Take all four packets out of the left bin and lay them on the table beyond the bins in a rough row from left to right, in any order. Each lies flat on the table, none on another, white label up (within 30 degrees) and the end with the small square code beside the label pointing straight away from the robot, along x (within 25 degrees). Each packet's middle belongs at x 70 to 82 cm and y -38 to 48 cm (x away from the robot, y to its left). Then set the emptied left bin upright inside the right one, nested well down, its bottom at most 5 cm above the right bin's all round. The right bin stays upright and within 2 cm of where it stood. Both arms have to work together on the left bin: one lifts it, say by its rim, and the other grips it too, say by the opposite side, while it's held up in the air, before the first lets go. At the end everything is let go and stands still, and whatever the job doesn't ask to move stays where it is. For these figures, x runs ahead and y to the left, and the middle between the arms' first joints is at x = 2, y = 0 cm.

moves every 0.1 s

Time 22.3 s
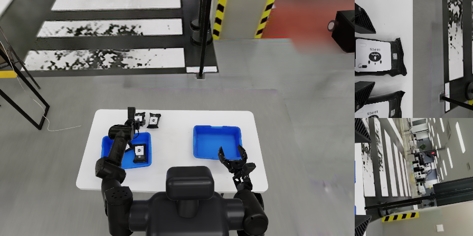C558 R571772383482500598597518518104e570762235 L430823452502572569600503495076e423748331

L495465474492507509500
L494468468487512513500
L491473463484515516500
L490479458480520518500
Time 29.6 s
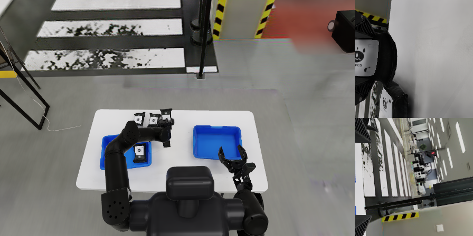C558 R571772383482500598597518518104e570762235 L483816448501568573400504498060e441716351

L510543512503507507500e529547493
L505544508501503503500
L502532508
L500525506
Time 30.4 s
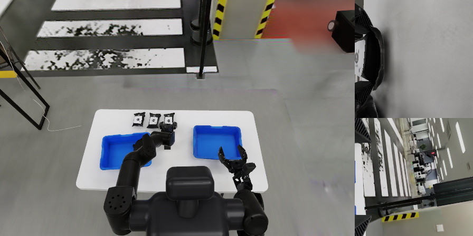C558 R571772383482500598597518518104e570762235 L485833453502567574400500502075e457737345

hold
hold
L500502499
hold
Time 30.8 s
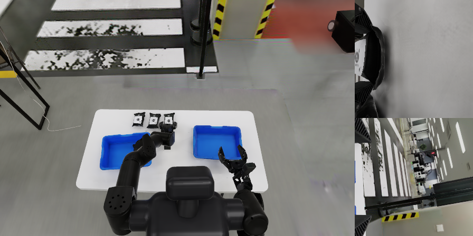C558 R571772383482500598597518518104e570762235 L485833454502566575400500502076e457737345

hold
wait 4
L500494498
L500488497
L498476496499500500500
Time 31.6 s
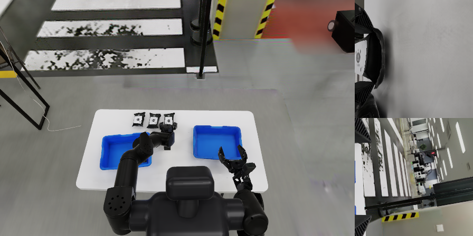C558 R571772383482500598597518518104e570762235 L485831451502567574400500502076e452733347

L498467494
L493461487496499499500
L488461479493499498500e452462504
L479464473489499498500e449464497
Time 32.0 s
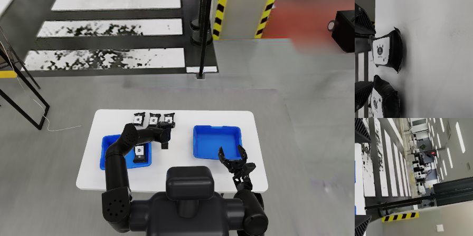C558 R571772383482500598597518518104e570762235 L480819444501574568400500502076e437718350

L474470468486498497500
L468477464483498497500
L462482461481498498500
L459485460480497498500
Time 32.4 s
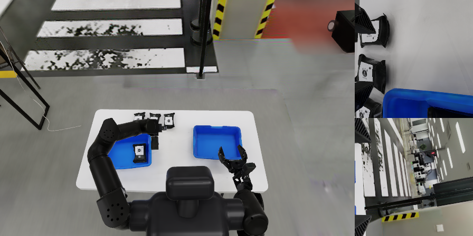C558 R571772383482500598597518518104e570762235 L466812427501589545400502499076e421706347

L459485460480496498500
L458486459479496499500
L456486460479497500500
L459491465482497500500
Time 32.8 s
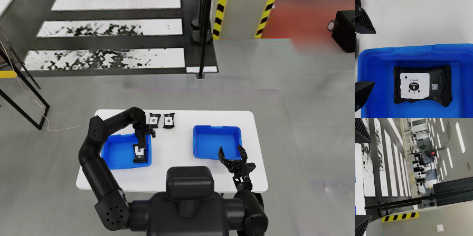C558 R571772383482500598597518518104e570762235 L451809410501598518400502495076e415699344

L463496469484496500500e494504497
L472501474487497500500e498508499
L480504481490498500500
L489507488494499500500
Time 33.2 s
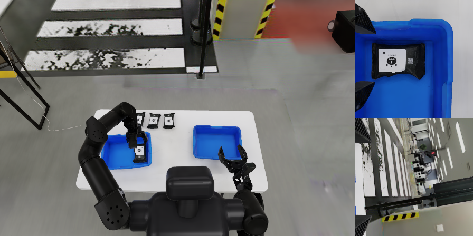C558 R571772383482500598597518518104e570762235 L438809399500600498400500492076e414701344

L494508495497499500500
L498505497
L499502499
hold
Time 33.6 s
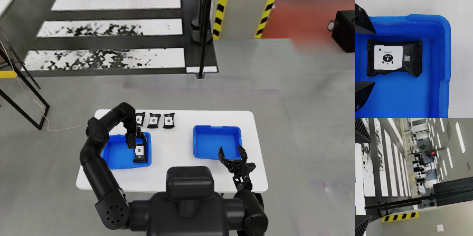C558 R571772383482500598597518518104e570762235 L437810398500600496400500491076e415703344

hold
L500507500
L500514499502500500500
L500527498503500500500
L501536496503500500500
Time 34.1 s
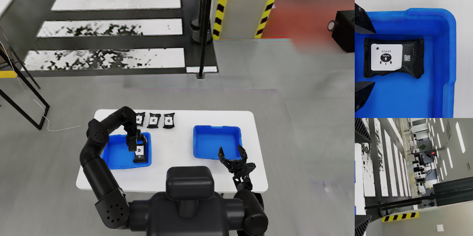C558 R571772383482500598597518518104e570762235 L437818398500600499400500491076e415706344

L501538496
L502536496
L500528499
L499522498
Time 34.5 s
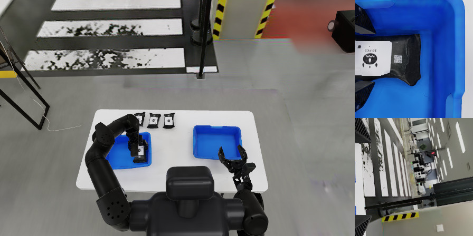C558 R571772383482500598597518518104e570762235 L437831397500600500400500491076e418713345

L499513500
L500509500
L500504501501500500460
L500501500501500500460e497503498
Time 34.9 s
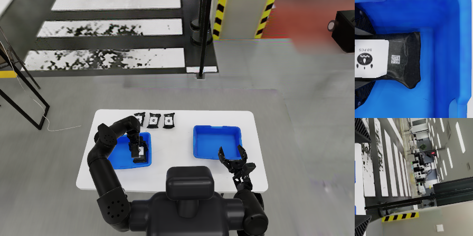C558 R571772383482500598597518518104e570762235 L437834397500600500400500491069e419715345

L500499500500500500460
L500501500500500500460
L500496500500500500460
L500492500500500500460
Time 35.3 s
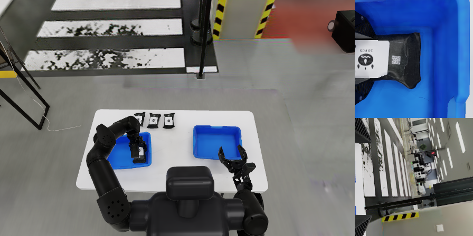C558 R571772383482500598597518518104e570762235 L437833397500600500400500491058e418715344

L501481501
L501472504
L503460508
L504453510
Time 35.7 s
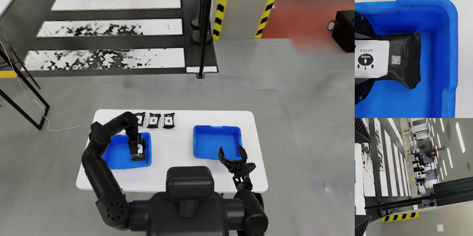C558 R571772383482500598597518518104e570762235 L437822397499600499400499491058e415709343

L505453512
L505457511
L504469509e496491498
L503478507e497496498
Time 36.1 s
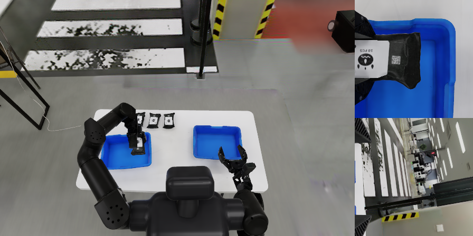C558 R571772383482500598597518518104e570762235 L439808400499600500400499491058e413702343

L502489504
L501495502
L500497502
L500497502
L500497502
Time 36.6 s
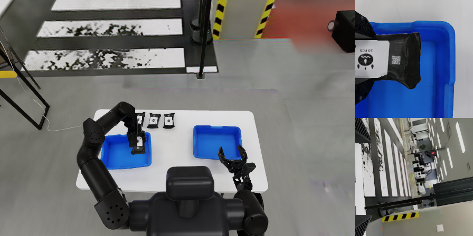C558 R571772383482500598597518518104e570762235 L439806400500600500400500491058e412702343

L500497502
hold
hold
hold
hold
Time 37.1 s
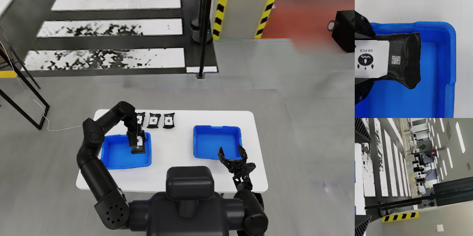C558 R571772383482500598597518518104e570762235 L439806401500600500400500491058e412702342

L499500502500496501504
L498499505501492502500
L496499509503485503500
L494499511504480504500
